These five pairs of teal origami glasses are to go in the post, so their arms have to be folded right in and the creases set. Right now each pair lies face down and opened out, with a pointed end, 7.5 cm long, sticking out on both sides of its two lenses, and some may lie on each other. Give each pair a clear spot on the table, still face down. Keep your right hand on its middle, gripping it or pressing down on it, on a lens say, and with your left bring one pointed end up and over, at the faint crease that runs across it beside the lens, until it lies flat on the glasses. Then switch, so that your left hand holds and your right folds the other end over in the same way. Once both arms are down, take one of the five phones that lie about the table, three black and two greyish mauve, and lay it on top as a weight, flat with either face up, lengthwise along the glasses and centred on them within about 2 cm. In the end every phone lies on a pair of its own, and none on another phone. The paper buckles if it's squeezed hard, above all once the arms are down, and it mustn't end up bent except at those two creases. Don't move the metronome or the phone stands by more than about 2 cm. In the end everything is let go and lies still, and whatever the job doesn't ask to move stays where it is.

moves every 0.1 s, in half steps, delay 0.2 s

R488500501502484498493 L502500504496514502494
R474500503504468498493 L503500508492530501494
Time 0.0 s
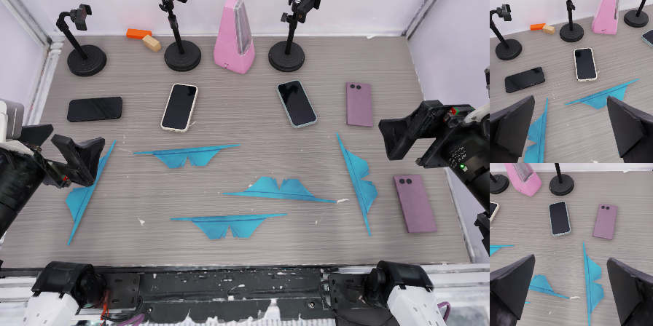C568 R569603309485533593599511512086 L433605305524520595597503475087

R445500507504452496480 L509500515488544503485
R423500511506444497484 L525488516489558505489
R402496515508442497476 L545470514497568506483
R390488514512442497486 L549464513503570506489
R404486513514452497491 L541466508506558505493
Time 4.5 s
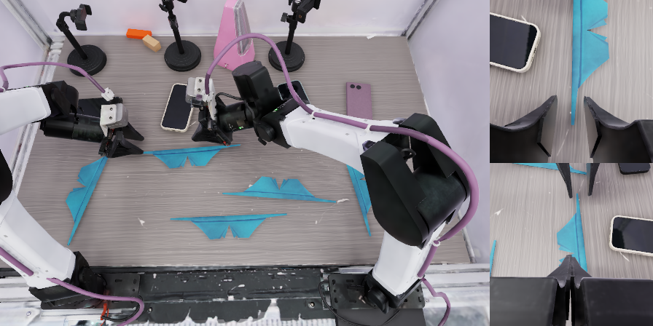C568 R472654324407538498499503600000 L441667328585551509511499401033

R491538487505488509500 L511502489496504496500
R491532489505490509500 L511498489498504496500
R491530489505490509500 L511498489496504496500
R491526489503490508500 L511498489496504496500
R491518489503490508500 L511498487496504496500
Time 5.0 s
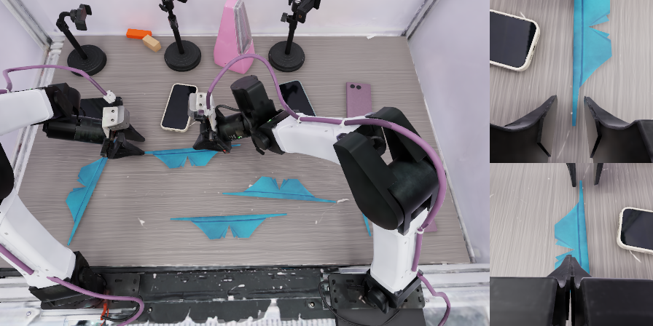C568 R472664324408538495496502600000 L441669329585551509510500401033

R493508489503492506500 L511496489496502496500
R493506487503492506500 L509494491
R495508487501492506500 L507496493
R495512487501492506500 L504494496
R495518487502492504500 L504494500
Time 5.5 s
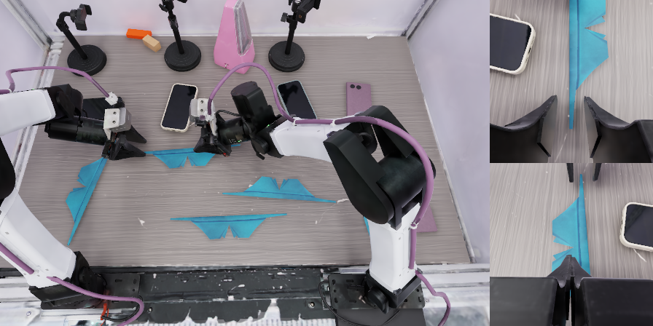C568 R472667324407537495495501600000 L442670327586551507509498400033

R495516485500492504500 L502492502
R495508487500492504500 L502494502
R495502487502492504500 L502494502
R495498487502492504500 L502494502
R495498487502492504500 L500496502
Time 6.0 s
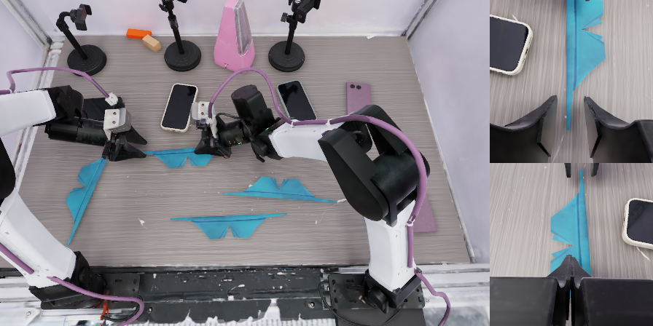C568 R472670324407537495495501600000 L442669327586550506509498400033

R495498487500492504500 L500496502
R495500487500492504500
R497500490500494504500
R497502492
R499500494
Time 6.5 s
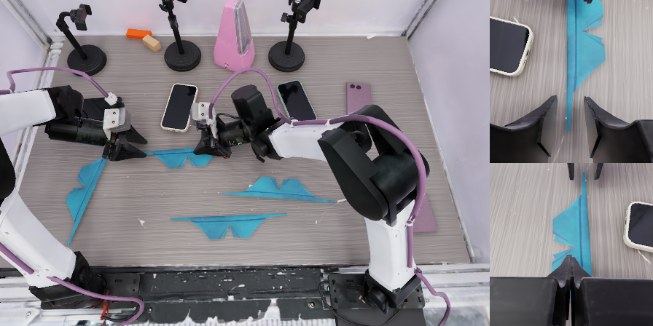C568 R471669323407535493493501600000 L443669327587550507509498400033

hold
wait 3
R498506502 L504508504502502496500
R498512504502500502500 L507518507505502494500
R498512504 L507520507505502494500
R498516504 L507528507505504492500
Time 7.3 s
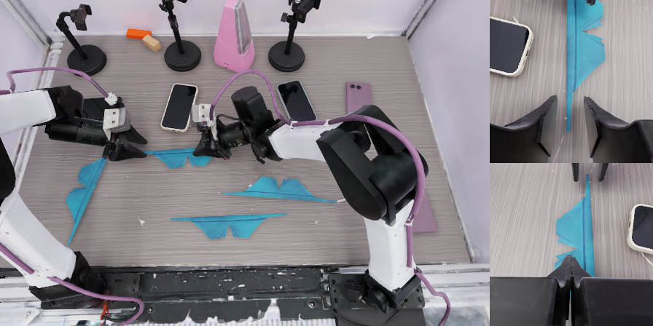C568 R471670322406534492491500600000 L443669327587549507509498400033

R498516504 L506534505503504494500
R496516504 L506538503501504494500
R498518502 L504538500498504496500
R500516500498500498500 L504536496496504496500
R500514500 L504530496
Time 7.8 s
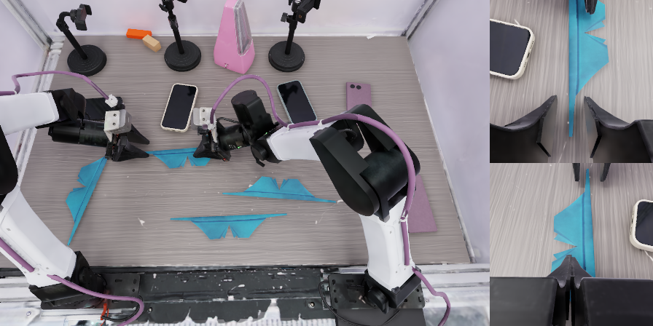C568 R471674322406534492491500600000 L444671328588546507508499400033

R500514498 L502526498
R500512498 L502520500
R502512498 L502518500
R502512498 L502518500
R502512498 L502518500
